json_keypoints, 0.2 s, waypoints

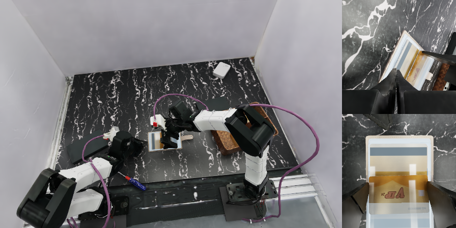R 272 39 30, -1 76 -65, 100 1 0, 85. L 258 132 39, 71 -30 -64, 43 -52 73, 0. Camera -143 26 891, 54 -4 -84, -10 -99 -2
{"right": {"points": [273.3, -52.1, 108.4, 220.1, 38.4, 30.2, 324.8, 39.6, 30.4]}, "left": {"points": [173.1, 168.3, 115.0, 262.5, 126.6, 45.9, 253.8, 137.1, 31.3]}}

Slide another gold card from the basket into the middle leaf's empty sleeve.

{"right": {"points": [273.3, -52.1, 108.4, 222.1, 38.4, 30.2, 322.8, 39.5, 30.4]}, "left": {"points": [180.3, 161.7, 106.1, 269.3, 120.0, 36.5, 260.5, 130.6, 21.9]}}
